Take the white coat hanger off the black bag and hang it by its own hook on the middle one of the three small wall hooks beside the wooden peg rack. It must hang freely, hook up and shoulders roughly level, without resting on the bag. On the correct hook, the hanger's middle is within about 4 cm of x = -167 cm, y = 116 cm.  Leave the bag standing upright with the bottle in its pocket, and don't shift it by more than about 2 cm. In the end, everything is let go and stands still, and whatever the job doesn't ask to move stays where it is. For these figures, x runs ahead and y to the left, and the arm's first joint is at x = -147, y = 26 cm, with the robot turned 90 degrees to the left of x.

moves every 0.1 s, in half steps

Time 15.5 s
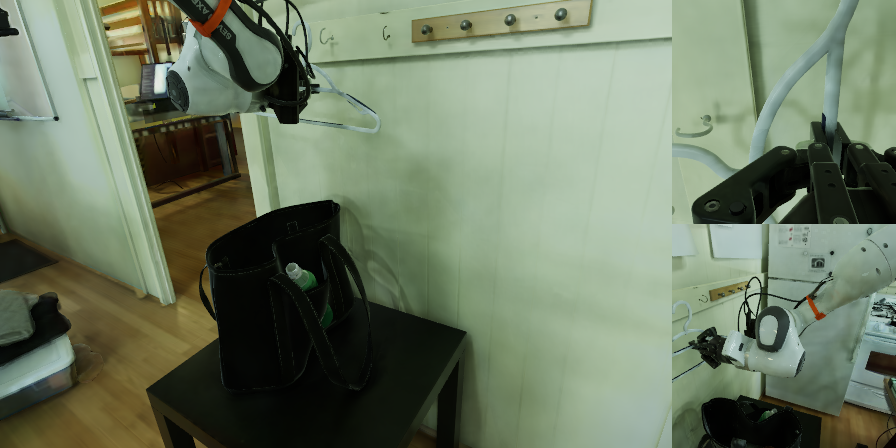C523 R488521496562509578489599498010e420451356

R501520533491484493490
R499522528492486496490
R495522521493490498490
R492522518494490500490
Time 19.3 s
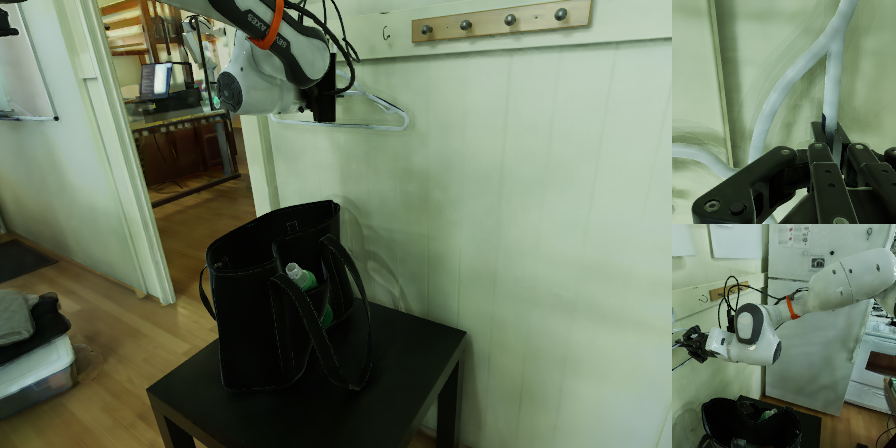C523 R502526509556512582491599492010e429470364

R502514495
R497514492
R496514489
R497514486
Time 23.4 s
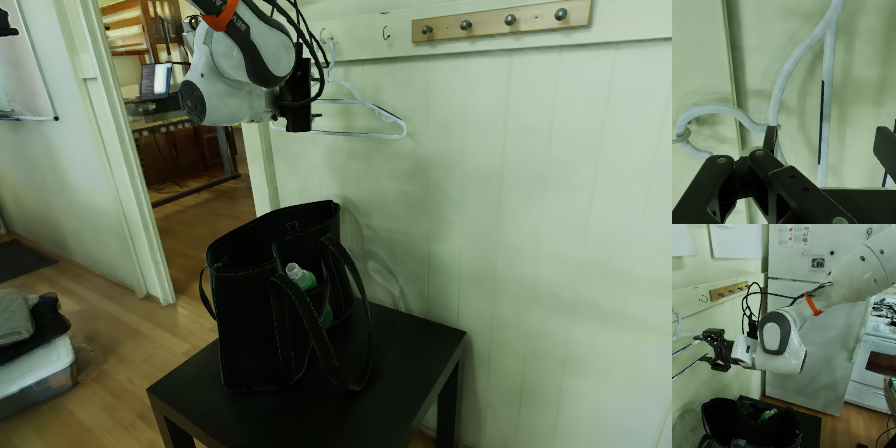C523 R489526493556510582491599494077e419451356

R479482446498502501515
R481468454499502498506
R483454457
R487460464
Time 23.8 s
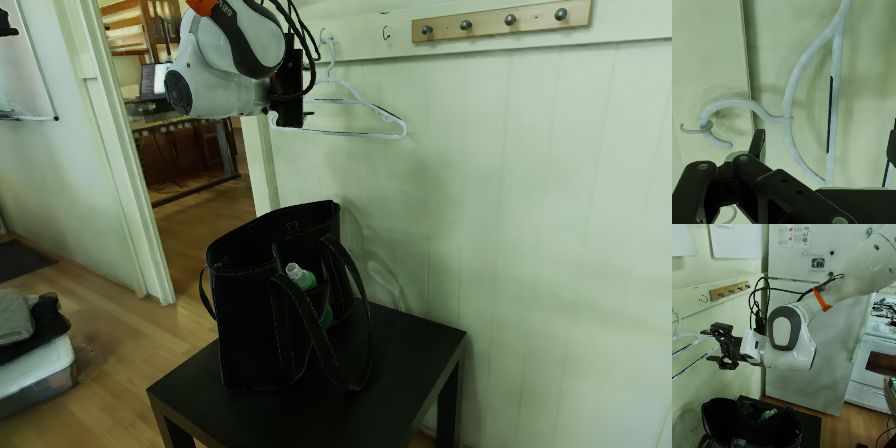C523 R486521488556510582491599494088e417445351

R492472471
R496486476
R500498481
R501502485
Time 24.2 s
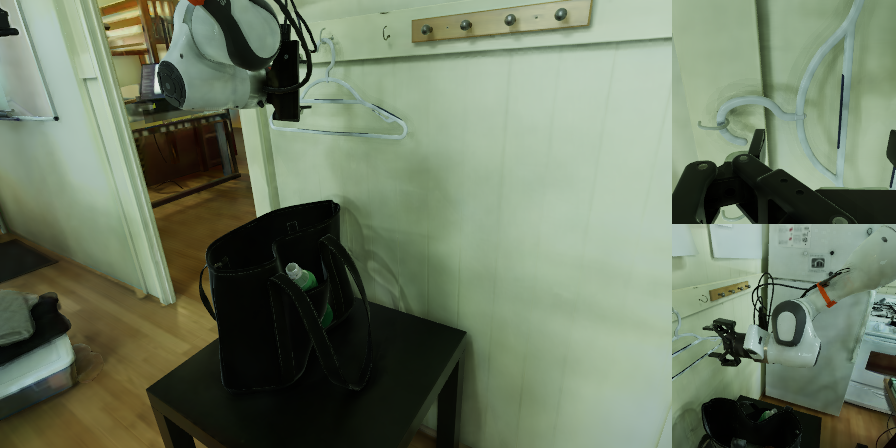C523 R486519486556510582490599495088e416443349

R502500487
R500498489
R500496494
R501496496
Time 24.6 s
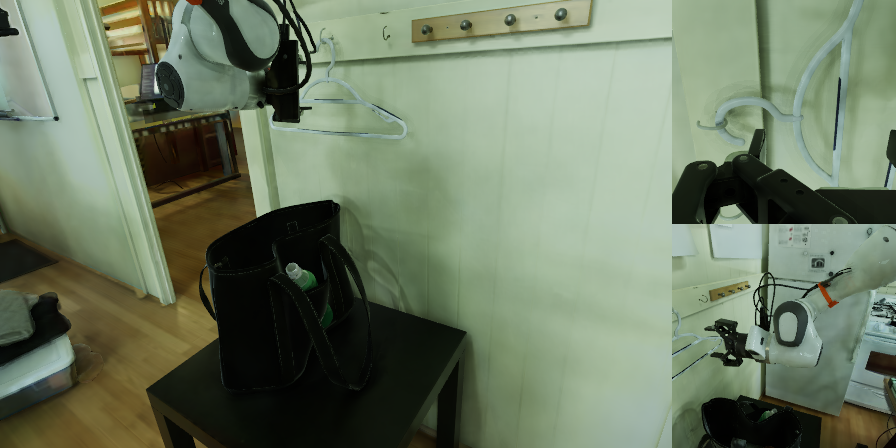C523 R486519485557510582492599493088e416442349

hold
hold
hold
hold
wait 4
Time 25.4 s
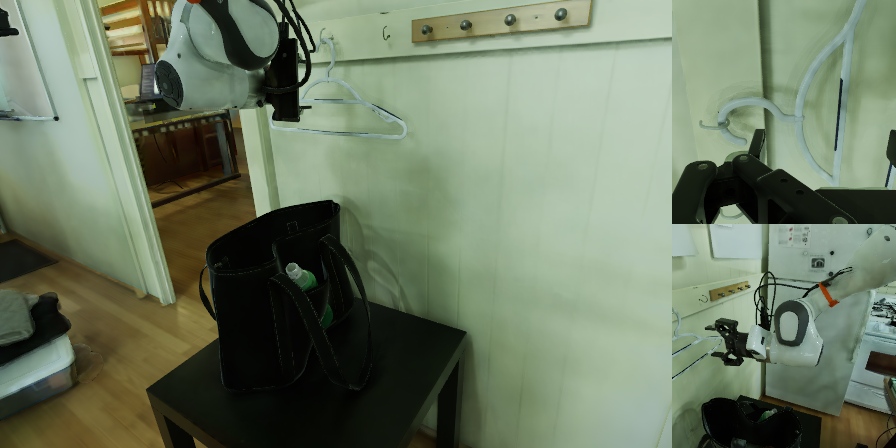C523 R486518485557510582492599493088e416442348

hold
hold
hold
hold
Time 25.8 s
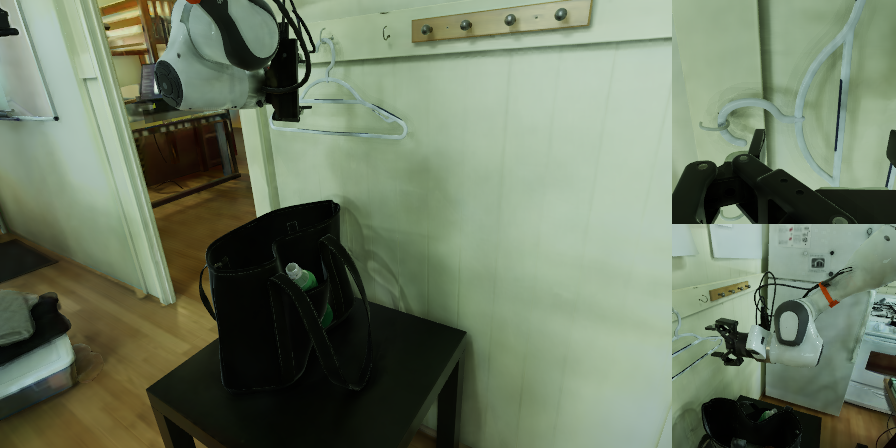C523 R486518485557510582492599493088e416442348

hold
hold
hold
hold
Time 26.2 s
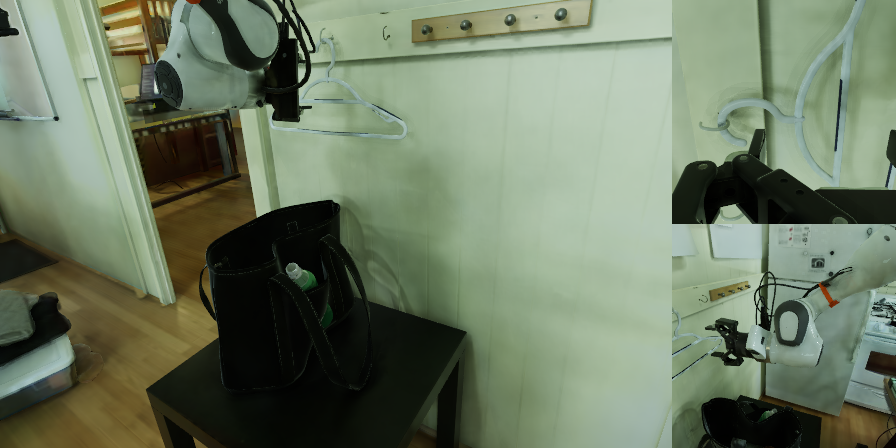C523 R486518485557510582492599493088e416442348

done
